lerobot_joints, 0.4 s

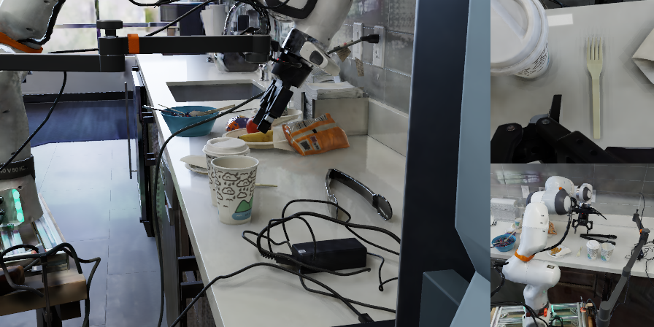R joints -15 31 -16 -82 2 84 -11, 490 -277 133, -48 14 -86, 34 94 -3, 85. Camera -111 -1482 424, 41 87 -26, 90 -43 -1
{"j1.pos": -15.1, "j2.pos": 31.4, "j3.pos": -15.6, "j4.pos": -81.9, "j5.pos": 1.6, "j6.pos": 83.6, "j7.pos": -11.0, "grip.pos": 95}

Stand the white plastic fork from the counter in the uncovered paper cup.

{"j1.pos": -15.9, "j2.pos": 41.9, "j3.pos": -15.4, "j4.pos": -69.7, "j5.pos": 2.4, "j6.pos": 76.7, "j7.pos": -11.1, "grip.pos": 96}
